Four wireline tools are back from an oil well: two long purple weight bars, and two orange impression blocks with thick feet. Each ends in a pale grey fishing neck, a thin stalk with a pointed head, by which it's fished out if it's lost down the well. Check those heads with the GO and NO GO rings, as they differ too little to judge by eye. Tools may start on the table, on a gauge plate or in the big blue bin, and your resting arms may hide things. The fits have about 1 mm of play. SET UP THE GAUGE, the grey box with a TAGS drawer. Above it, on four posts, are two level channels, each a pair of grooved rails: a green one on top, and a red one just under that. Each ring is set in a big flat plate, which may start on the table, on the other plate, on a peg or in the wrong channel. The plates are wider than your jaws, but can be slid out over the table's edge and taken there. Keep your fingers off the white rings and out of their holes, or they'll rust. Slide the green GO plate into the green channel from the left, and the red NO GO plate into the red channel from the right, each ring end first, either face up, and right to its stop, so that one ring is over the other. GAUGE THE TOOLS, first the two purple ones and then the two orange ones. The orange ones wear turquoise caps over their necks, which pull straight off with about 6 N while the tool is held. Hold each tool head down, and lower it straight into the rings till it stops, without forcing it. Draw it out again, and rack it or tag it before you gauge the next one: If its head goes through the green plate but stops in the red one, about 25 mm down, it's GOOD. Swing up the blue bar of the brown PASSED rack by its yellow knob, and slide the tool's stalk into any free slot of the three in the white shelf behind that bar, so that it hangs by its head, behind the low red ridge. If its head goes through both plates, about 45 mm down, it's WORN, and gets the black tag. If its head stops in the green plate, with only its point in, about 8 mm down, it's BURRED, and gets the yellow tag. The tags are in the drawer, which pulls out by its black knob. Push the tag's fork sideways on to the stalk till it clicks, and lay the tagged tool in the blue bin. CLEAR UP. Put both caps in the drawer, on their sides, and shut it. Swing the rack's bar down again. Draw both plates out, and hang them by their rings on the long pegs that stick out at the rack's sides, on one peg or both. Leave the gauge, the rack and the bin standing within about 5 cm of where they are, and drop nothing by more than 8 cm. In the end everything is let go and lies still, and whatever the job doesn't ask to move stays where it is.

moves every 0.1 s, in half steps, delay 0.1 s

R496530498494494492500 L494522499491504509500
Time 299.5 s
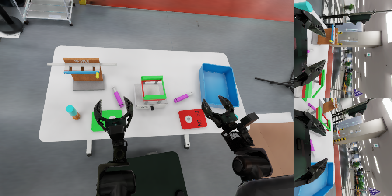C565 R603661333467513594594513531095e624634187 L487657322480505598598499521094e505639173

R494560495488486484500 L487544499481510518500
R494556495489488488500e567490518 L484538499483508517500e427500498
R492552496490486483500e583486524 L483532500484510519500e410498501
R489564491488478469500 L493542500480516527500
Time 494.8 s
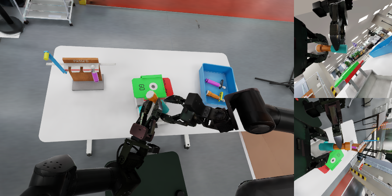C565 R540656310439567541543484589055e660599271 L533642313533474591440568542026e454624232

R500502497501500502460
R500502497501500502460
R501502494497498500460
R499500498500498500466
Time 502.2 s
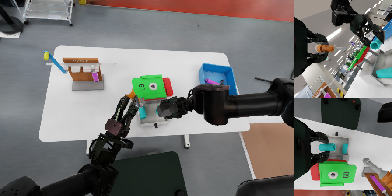C565 R551690317476595519470474592034e635593289 L509644316538475589429554545026e441617216

R505524511502474469490 L473504507504500512490
R506528508504482478490 L477504506504500512490
R505532507503490488490 L479502505505500514490
R510538497500496493490 L479502505504498512490
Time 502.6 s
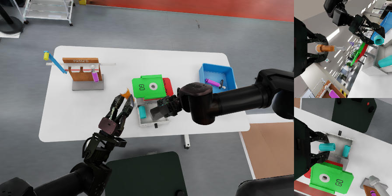C565 R550695320489597520453477585034e624589294 L505645317540476588425547547026e439615216

R508536494 L479502508504498512490
R508534494 L485502506504500512490
R507532495 L485502506504500512490
R505528494 L489502505503500508490
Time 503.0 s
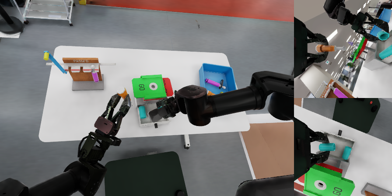C565 R551701320490598520451478584034e622591294 L502646317541477588421539547026e438613216

R505524494 L493500505
R507518495
R507516495
R505518497
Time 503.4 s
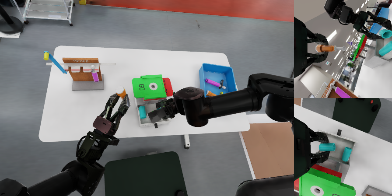C565 R551704320490598520451478584034e621593293 L501646318542477588420537548026e438613215

R505516494
R507514495
R505516497
R505512497
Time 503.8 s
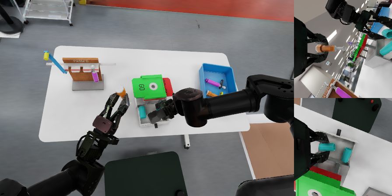C565 R551707320490598520451478584034e620594293 L501646318542477588420537548026e438613215

R507508495
R507506495
R507504495
R507504495
R505504497
R505504497
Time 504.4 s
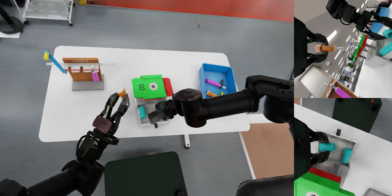C565 R551708319490598520451478584034e620595293 L501646318542477588420537548026e438613215

R503502498
hold
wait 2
R500500500500500500514 L524504517501500502490
R500500500500500500508 L547506535502500506490
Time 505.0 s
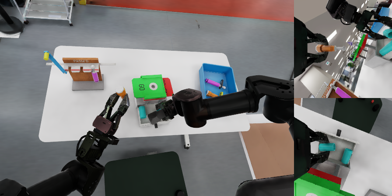C565 R551708319491598519451479585034e620595293 L501646318542477588420537548026e439613216

R500500500500500500506 L550500538
L549498541503500505490
L556502544505500507490
L538498532
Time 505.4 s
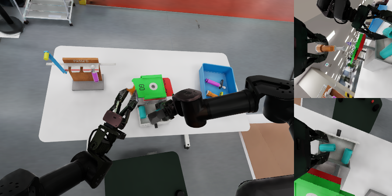C565 R551708319491598519451479585040e620595293 L511648325543478588419532548026e443617221

R502470499 L529496526504500502490
R502440496 L530500525503498505490
R498424501 L535498529503500505490
R497426507507512510500 L539500531503500508490
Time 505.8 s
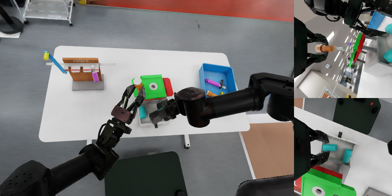C565 R552701318492598519451480585040e622592293 L518648330544478587418529549026e447620226

R501432509512524516500 L540500533504500509490
R503446505511528519500 L539498531505500507490e527516517
R504458502511528522500 L535498532505500507490e527516517
R507464503511528522500 L530500528505498507490
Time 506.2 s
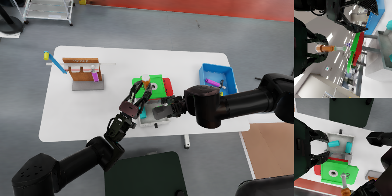C565 R553688320485595529468468589040e630593291 L526649336546478586416522550026e452623230

R511468502509528523500 L530502525503498508490
R510468503509528526500 L529498523503500508490
R512470503509528526500 L525496521506500508490
R514472502507528527500 L521498519506500508490
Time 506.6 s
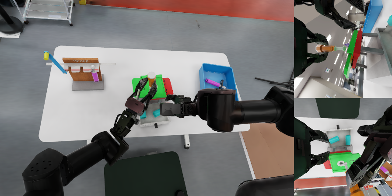C565 R555681322477588541493457590040e640602283 L532650340547479586415516550026e456624233

R517474503505526528500 L520498518503500508490
R520476508505524528500e552524446 L517498517503500508490
R520476508505524528500e553514447 L517496517506500508490
R524474513505524531500 L516498516506498508490
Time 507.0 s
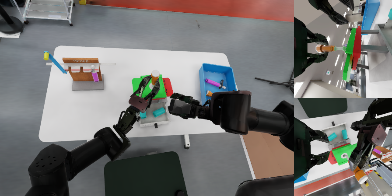C565 R558675324468581550518454587040e649610272 L536650343548480585414509551026e458625236

R521476512503522532500 L515498514503498508490
R527480510502520530500 L514498512503500508490
R524480510502518530500 L513496511506500508490
R527482510500516532500 L507498507
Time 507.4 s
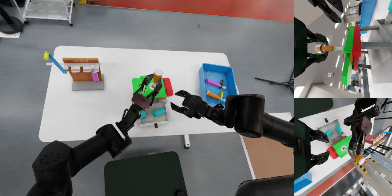C565 R561669327458570557541458581040e660610261 L538650345549480585414503550026e460624238

R527482510497514534500 L502498503
R533486511496512532500
R531488512495508531500
R529492509494504526500
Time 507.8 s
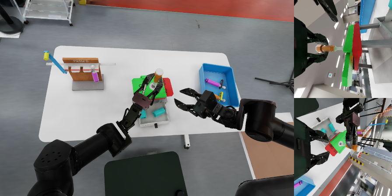C565 R564664329446558560556472578040e670604251 L539650346549480585414501550026e460624239

R527490510493500525500
R521490509493496522500
R521492512494496516500
R515496507495496511500
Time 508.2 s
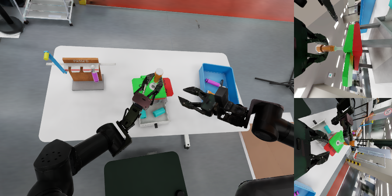C565 R567661330434550556559487580040e675598246 L539650346549480585413501550026e460624239

R513494508496492508500
R512490506494488512500
R513492511497494507500
R513494511496490505500
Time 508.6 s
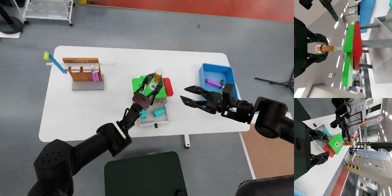C565 R569660331427547549554495584040e676596246 L539650346549480585413501550026e460624239

R506490505494482509500
R510488515499492506500
R505494511
R500496503
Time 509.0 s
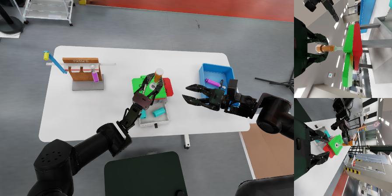C565 R570659331422546542547500588040e676595246 L539650346549480585413501550026e460624239

R500496503
R500496503
R500496503
R500496503
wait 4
L498510501
L498518501
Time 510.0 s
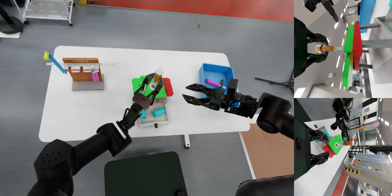C565 R570659332422545542547500588040e676595246 L539650346549480585414501550026e461625239

L498524501
L498524501
L497516500
L497512500
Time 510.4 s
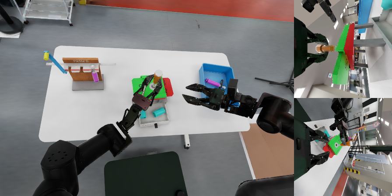C565 R570659332422545542547500588040e676595246 L539654346549480585414501550026e463626239

L497512500
L500514500
L500514500
L499514498
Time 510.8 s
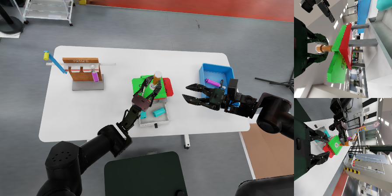C565 R570659332422545542547500588040e676595246 L539656346549480585414501550026e465628239

L497516500
L498514501
L500508500
hold
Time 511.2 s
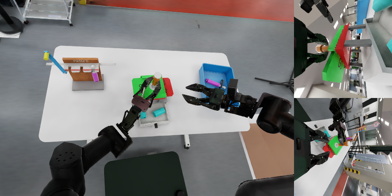C565 R570659332422545542547500588040e676595246 L539658346549480585414501550026e467629239

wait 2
L497508500
L497514500
L499514498
L500512500
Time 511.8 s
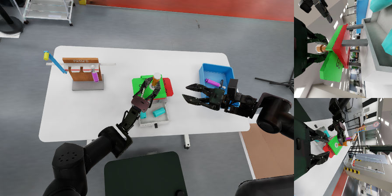C565 R570659332422545542547500588040e676595246 L538660346549480585414501550026e469630239

L500514500
L500514500
L500514500
L499512498
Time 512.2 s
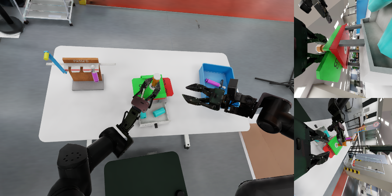C565 R570659332422545542547500588040e676595246 L539661346549478584414501550026e471631239

L499512498
L499512498
L499512498
L499512498
L499512498
L499512498
L499510498
L499510498
L499510498
L499510498
L499510498
L499506498
L499500498
L500496497
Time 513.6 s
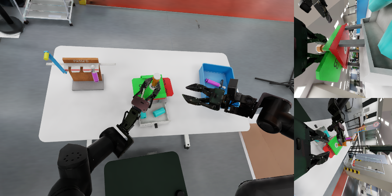C565 R570659332422545542547500588040e676595246 L538661347549479585413501550026e471631239

L499490496
L499490498
L499492498
L500492500
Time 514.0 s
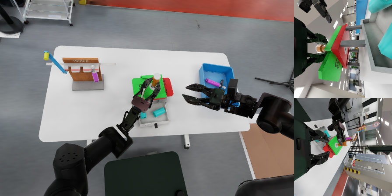C565 R570659332422545542547500588040e676595246 L538661346549481585413501550026e469630239

L500492500
L500492500
L500492500
L500492500
L500494500
L500494500
L500496500
hold
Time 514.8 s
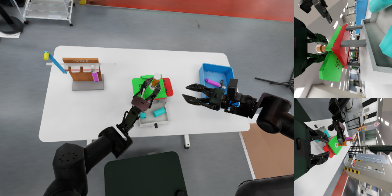C565 R570659332422545542547500588040e676595246 L538660346549480585414501550026e469630239

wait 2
L501498502
hold
L501492502
L503486500
L500490500
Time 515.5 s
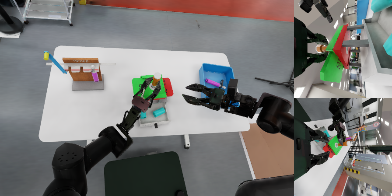C565 R570659332422545542547500588040e676595246 L539659346549480585413501550026e468629239

L500494500
hold
hold
hold
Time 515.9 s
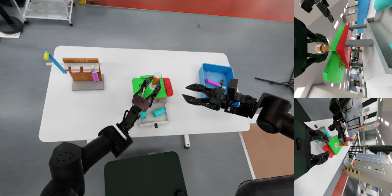C565 R570659332422545542547500588040e676596246 L538658346549479585413501550026e467629239

hold
R492522481505498494467 L500488500
R484546464511496487467 L500474500
R476560446510494486475 L500464500
R485538462504496492491 L500476500
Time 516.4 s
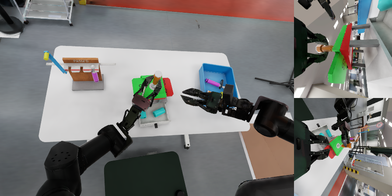C565 R568664328424547544546491589012e676597246 L539655346549480585413501550026e464627239

R486538463504496492500 L479480498494502492490
R485548462512494486500 L457482494487500485490
R480552451508494487500 L454480494489500488490
R482550454510494486500 L449490490488500484490
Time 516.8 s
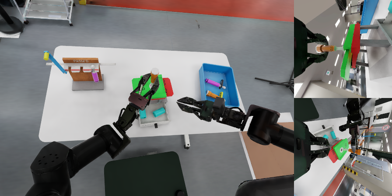C565 R565672321426550545541481589005e675601244 L533650346548481586414510550026e458624237

R481550457513492483500 L434500490484500477490
R484542460508494487500 L443506489486500480490
R484536464510496486500 L442506487487498482490
R486538466513494483500 L435508488484498477490
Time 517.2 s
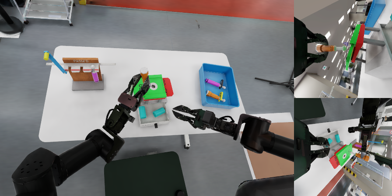C565 R563681315431554547535468588005e673605243 L522650344545484588417527548026e451621232

R484532464509494489500 L442510487486498480490
R488530469511494487500 L442512487488498479490
R488534469513494483500 L436516486485500476490
R486528470508494487500e486526488 L443514489487498482490
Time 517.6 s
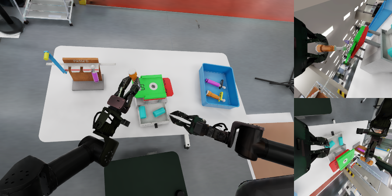C565 R560687309435557550527455585005e671609242 L510653342542486590422546544026e446619227

R487524475511494487500e486524488 L445518488487498482490e483496466
R491526477514494485500 L439522487485498476490e484496464
R490524473508494487500 L443522489488496479490
R491520477510494486500 L447520488488498479490
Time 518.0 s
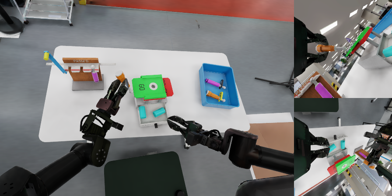C565 R559692305439559553518445582005e668614241 L498656340539489591430561537026e443617221

R490522480516494484500 L440522489484498474490
R489518478511496487500 L447518491489496481490
R489520478510494486500 L450518492489496481490
R490518483516492481500 L441526490485498472490
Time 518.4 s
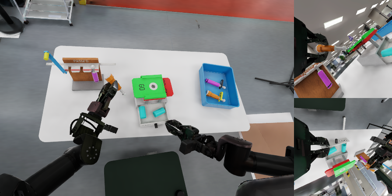C565 R557696302443560557508436576005e665617240 L487660339536491593441575530026e440615217

R492516481509494489500 L454516494490498483490
R493518480508494487500 L455516495490496483490
R498520487518494480500 L449524494486494470490
R491522477517492478500 L439526494484494467490
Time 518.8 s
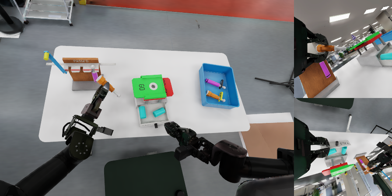C565 R556698301448560561497427569005e661621241 L478665337532494594455587521026e438613215

R492522479517490478500 L442526495484494467490
R493518483518490477500 L443520496487494468490
R496520483518492477500 L449520497487494468490
R493516483517492478500 L452520498487492468490
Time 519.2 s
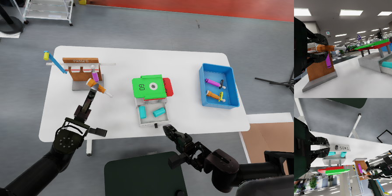C565 R555701298454558567481420557005e656626242 L467670337528498596478597509026e437611214

R496516483517492478500 L453518499487492468490
R496510491509494489500 L458518500486492466490
R500510493 L458514503488490467490
R503504500 L462514502488492467490
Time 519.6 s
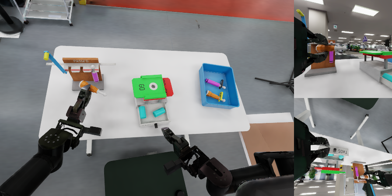C565 R554703296457557570470418548005e651629243 L458674337522501598503600498026e436611213

R504504499 L467516502490492465490
L468514503490490465490e510516497
L472514505490490465490
L472514503492490464490
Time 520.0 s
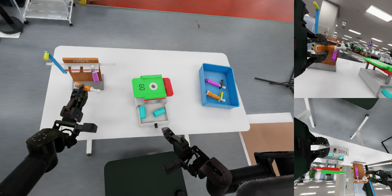C565 R554703296457557570470418549005e651629243 L452676337516505599529595491026e437612214

L475514503490490465490
L478512503492488464490
L481508504494488465490
L483512504493490466490
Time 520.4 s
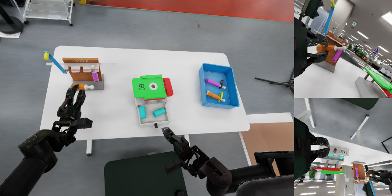C565 R554703296457557570470418549005e651629243 L447679338510508599554583488026e439614214

L482510506492490464490
L483508504494488465490
L485508503496488463490
L490510503496488463490
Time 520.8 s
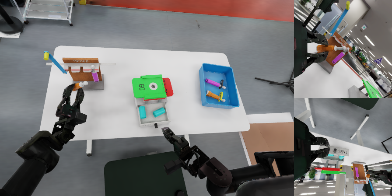C565 R554703296457557570470418549005e651629243 L443680340505511599575566489026e441617214

L488506504497486465490
L491506504496488463490
L493506505496488463490
L491504504497486465490
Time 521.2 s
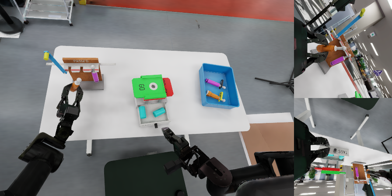C565 R554703296457557570470418549005e651629243 L440682341498514599590543496026e442619213

L495504503499488464490
L495504503500488466490
L495504503500486466490
L496502505499486464490
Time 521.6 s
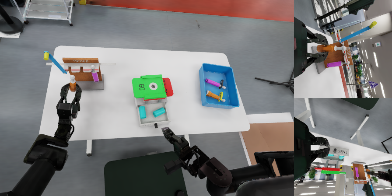C565 R554703296457557570470418549005e651629243 L438682342492516598598519505026e444621212

L496504505499486464490e512516486
L500502503500492480490e512514489
L500504497501496492490
L500504497
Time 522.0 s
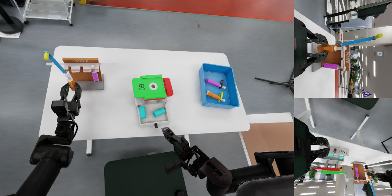C565 R554703296457557570470418549005e651629243 L437683343489518598599500512026e445622211

hold
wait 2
R496506518 L498500514
R493510535 L496502530498500501490
R491502556 L495498538
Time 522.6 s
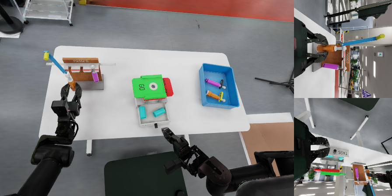C565 R554705297457558569469419549005e650629244 L437684344488519598599500512026e446623212

R490496561 L495494538
R490494561 L497498534
R490492561 L498498531
R491492556 L498500528
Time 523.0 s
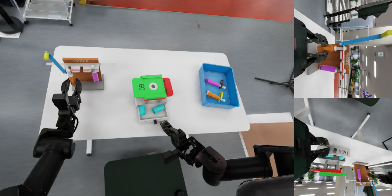C565 R552706307457558569469419549005e649628248 L436684350488519597599500512026e449625217

R493492552 L499500526
R492494547 L498502521
R493492545 L498502521
R493492539 L498502514
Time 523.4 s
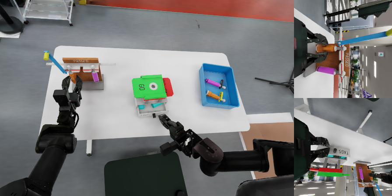C565 R551706315457558569469419549005e647628251 L436684355488519598599500512026e451626221

R494492536 L499500508
R496494535 L501506504
R496494532 L500508503
R496492530 L500504503
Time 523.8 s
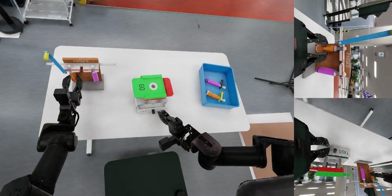C565 R550706321457558569469418549005e646628254 L435685356488519598599500512026e453627223

R497492527
R497494524
R496494522
R496494522
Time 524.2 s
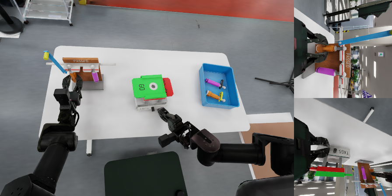C565 R549706324457558569469418549005e645627255 L435685356488518598599500512026e453627223

R497494517
R499494516
R498494518
R497494517
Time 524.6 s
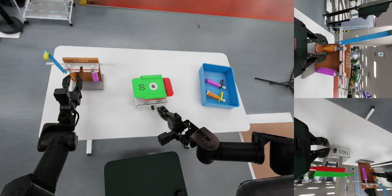C565 R549706326457558569469418549005e644627256 L435685356488518598599500512026e453627223

R498494511
R500492510
R501492512
R501492512
R500492510
R500492510
R500492510
R500492510
R500492510
R500492510
R500492510
R500492510
R504480485502502499525 L502502499500498500517
